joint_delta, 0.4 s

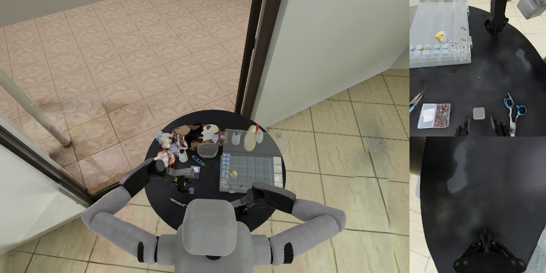R joints 60 66 -92 -126 6 41 55, 244 -152 9, -4 20 -98, 97 25 1, 6. L joints -59 62 78 -103 -27 19 -60, 357 128 69, -7 -56 -83, -99 12 0, 45. Camera -106 22 1327, 53 1 -85, 1 -100 -1

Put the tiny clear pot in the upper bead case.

R500498498496495508500494 L500500500500500500500499
